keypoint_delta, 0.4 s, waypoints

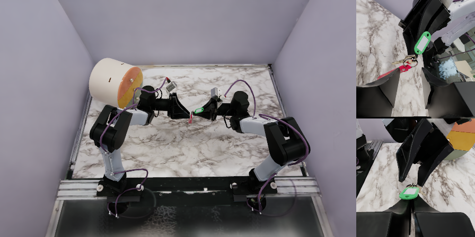R 83 763 469, -100 0 4, 4 0 100, 2. L 40 773 473, 100 0 -5, -4 -65 -76, 43. Camera 954, 0 87 50, 100 0 0

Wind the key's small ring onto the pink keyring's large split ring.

R501503499500500502499501493 L500500500500498497500504503
